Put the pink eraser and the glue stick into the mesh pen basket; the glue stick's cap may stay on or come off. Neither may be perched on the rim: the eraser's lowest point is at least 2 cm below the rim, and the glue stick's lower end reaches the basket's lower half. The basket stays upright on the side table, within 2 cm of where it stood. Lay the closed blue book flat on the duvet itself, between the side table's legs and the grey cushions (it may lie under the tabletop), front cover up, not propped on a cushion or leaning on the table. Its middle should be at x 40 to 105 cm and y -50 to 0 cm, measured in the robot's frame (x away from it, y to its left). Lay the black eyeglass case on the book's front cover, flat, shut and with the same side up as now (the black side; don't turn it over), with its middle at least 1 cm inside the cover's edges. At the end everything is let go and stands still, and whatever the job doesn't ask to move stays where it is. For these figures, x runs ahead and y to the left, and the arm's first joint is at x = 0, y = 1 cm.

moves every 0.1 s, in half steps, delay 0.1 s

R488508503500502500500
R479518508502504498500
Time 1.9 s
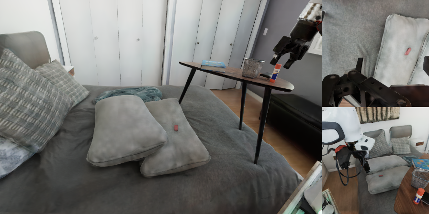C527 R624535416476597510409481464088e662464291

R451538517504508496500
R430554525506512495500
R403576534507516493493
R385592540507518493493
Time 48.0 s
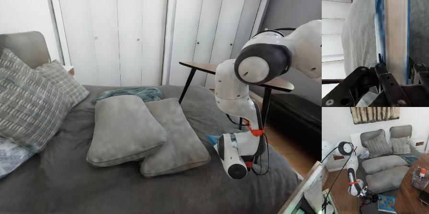C527 R607657441527537589497593463032e574516367

R506496520506502499490
R503498508
hold
R496498496
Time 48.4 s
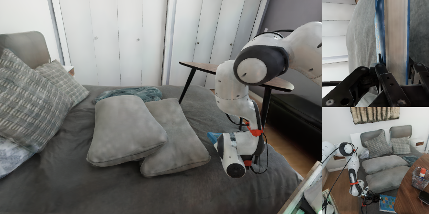C527 R608657445528534590496594466032e575517369

R496498496
hold
hold
hold
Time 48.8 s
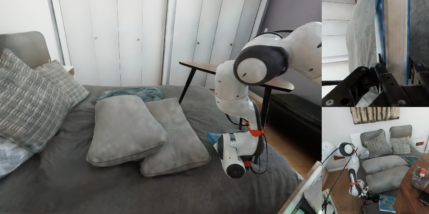C527 R608657444527534590496594466032e575518369

hold
R502508500
R502520500
R502532500
R500542500
R502548500
R504550502
R506552501495504507516
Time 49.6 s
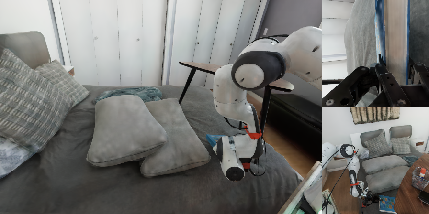C527 R607661444526534590497594465032e575521369

R508552501487506513516
R508552501482506518528
R508558499476506520522
R508564497474504519515
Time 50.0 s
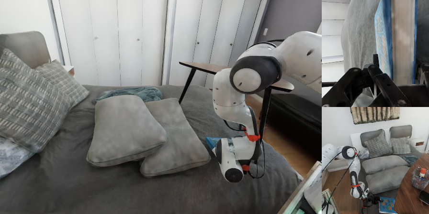C527 R608666445527537589494593463053e576524372

R508568495474504517505
R505568493475502515500
R503570492477502512500
R503560490481502510500
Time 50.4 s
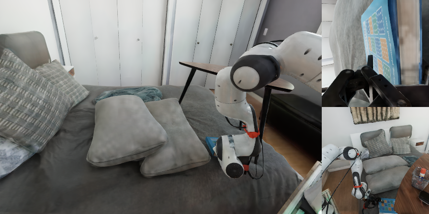C527 R609672445526546585489589455063e579525376

R503550490485502510500
R497538472489500507500
R491530455489500507500
R486524437491500507500
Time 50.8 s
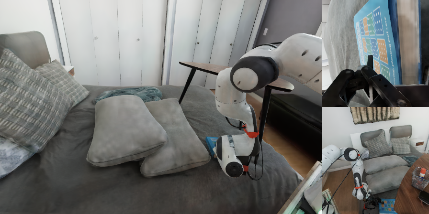C527 R609675445525549584488587453063e580526377

R482520425491500507500
R484502421493500507500
R486486421494502505500
R489450431494504505500
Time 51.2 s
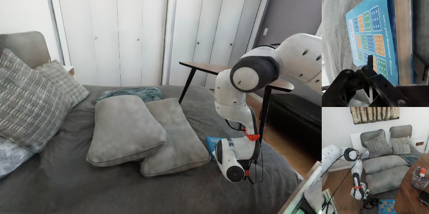C527 R606677438524551583488586451063e579525376

R492420440496504504500
R497402450494504505500
R501396454494504505500
R506410459492504503500
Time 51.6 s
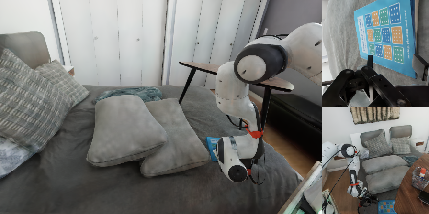C527 R603667434523550584487587452063e578517372

R510426463492504501500
R511456467492504501500
R509480471492504499500
R509498473492502499500
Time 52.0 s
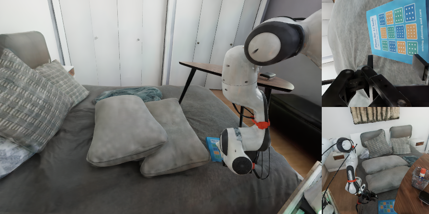C527 R603656432523550584485587452063e580505370

R508506475492502499500
R506510475492502499500
R504510478492502499500
R502510480492502501500
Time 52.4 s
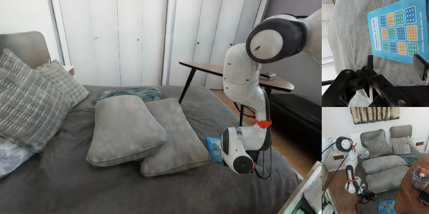C527 R604655431524550583486587452063e581504369

R501506486494500501500
R501504494
hold
hold
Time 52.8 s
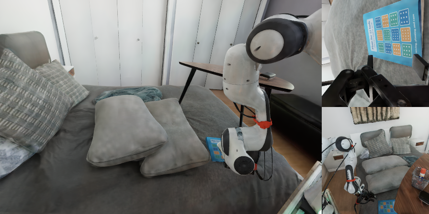C527 R604656428524552582486585450063e580504368

hold
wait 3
R499484508502506502500
R499466514506510501500
R501430530511522505500
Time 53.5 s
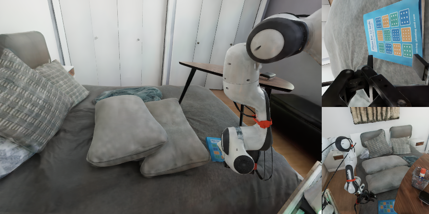C527 R604655429524552582485585450063e581503368

R500398540517530504500
R501358554521540508506
R500330564523548510506
R505308568525554514506
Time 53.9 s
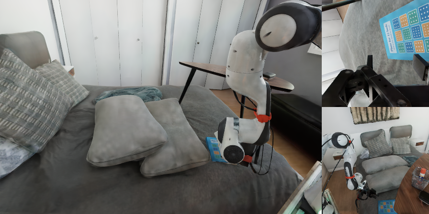C527 R604642436536546581474588461066e585494366

R511298569524558516500
R522294562520562520500
R530296559518562522500
R536296555515564527500
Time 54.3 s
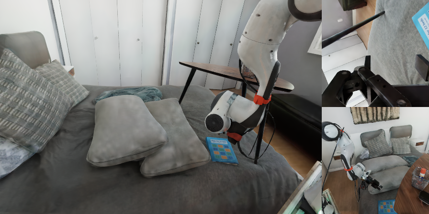C527 R603613446555541573456588483069e597477360

R537298551511564529500
R543300544508564535505
R546300540506562538505
R552302533502560542505
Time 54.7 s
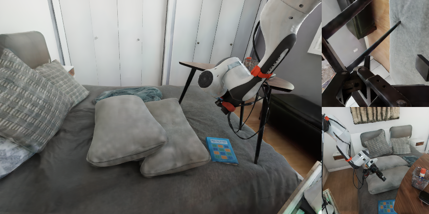C527 R608583454568548555439579506072e613464353

R553304527501558546500
R557310526499554550500
R559316526499552552500
R570338537495552553500
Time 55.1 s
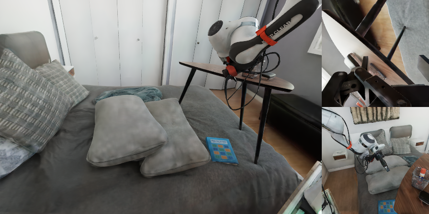C527 R616553460567565536425560528075e629457344

R577358547493550553500
R591392565489550553505
R598416581487548554505
R608450596485544552506
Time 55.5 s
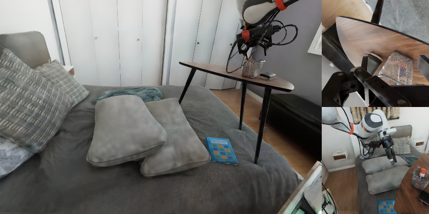C527 R629530466549585520419535548079e638455341

R613474609485542548500
R615502621486536544500
R613518629486530542500
R610534632490524541500
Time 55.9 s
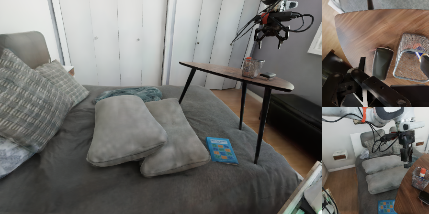C527 R649523478524597510424512564082e638458351

R610544634492520543500
R598566621491512535500
R587588610488506525500
R559604589487500513500
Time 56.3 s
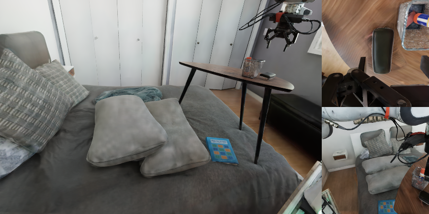C527 R668527493501600508431495572082e640468370

R535612571486498505500
R513602551488496503500
R502584536488496501500
R494556525490496503500
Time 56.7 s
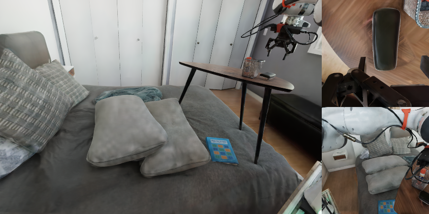C527 R677540502498600505432495573082e643478383

R492536517492496503500
R489526509494496505500
R486524505492498505500
R486524503492498505500
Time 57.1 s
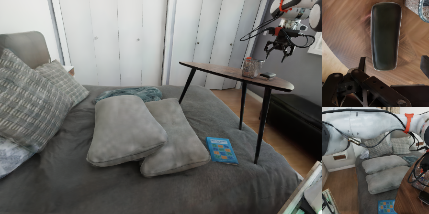C527 R678542504499600505432495573082e644481386

R486526501492498505500
R488524505494498503500
R494518505
R496508504
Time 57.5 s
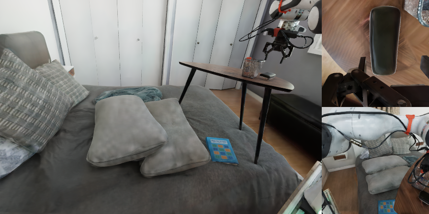C527 R676545504497600503431496572082e644482387

hold
R500496500
R500494498
R500496496
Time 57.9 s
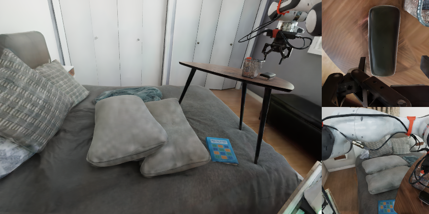C527 R676546505497600502431497572082e645484388

R500498496
R500500496
R500500496
R500500496
R500500496
R500500496
R500500496
R500500496
R500500496
R500500496
R500500496
hold
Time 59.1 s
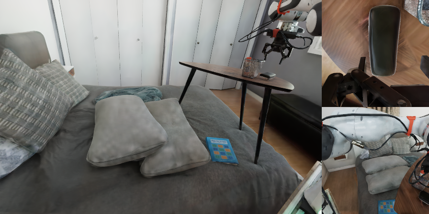C527 R676545505497600502431497572082e645484388

hold
hold
hold
R496500502
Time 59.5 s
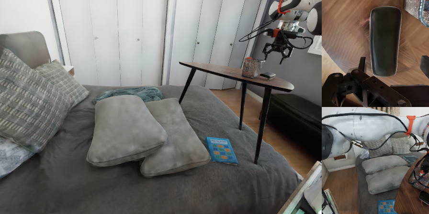C527 R676545504497600502431496572082e645483388

R496500502
hold
hold
hold
R504500502
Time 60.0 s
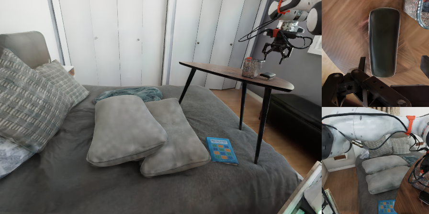C527 R675545504497600502431496572082e645483387

hold
hold
hold
R504524500496500500500
R504548500494500501500
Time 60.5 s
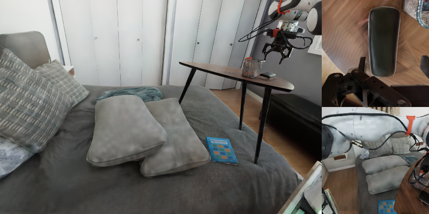C527 R675545505497600502431496572082e645483388

R504576500490500501500
R505598506490500501500
R503602510494500501500
R503596512
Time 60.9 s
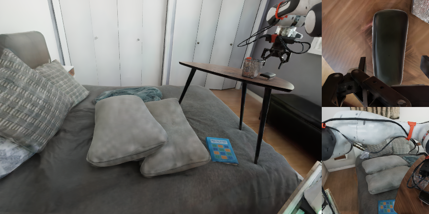C527 R676555503496600498431499573082e644485389

R503578510
R501560508
R499536508
R497518508
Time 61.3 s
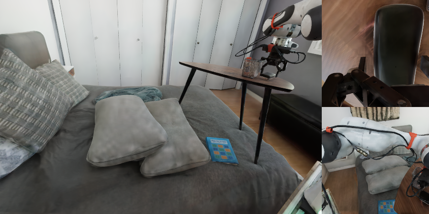C527 R677566503497600496431500573082e644487391

R497508508
R497506508
R497506508500500502460
R497506508500500502460
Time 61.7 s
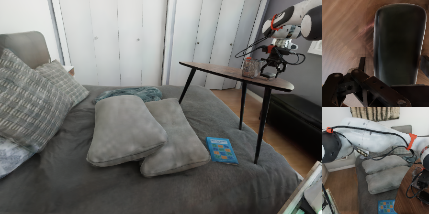C527 R676567503496600497431500573081e644487391

R499506508500500500460
R501504506500500500460
R503502506500500500460
R503502506500500500460
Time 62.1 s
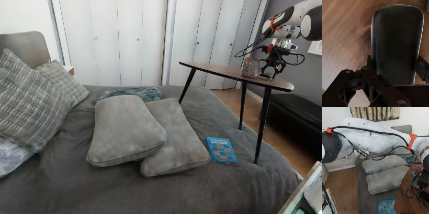C527 R676567504496600497431499573063e644488391

R503502506500500500460
R503502506
R502502504
R504502502
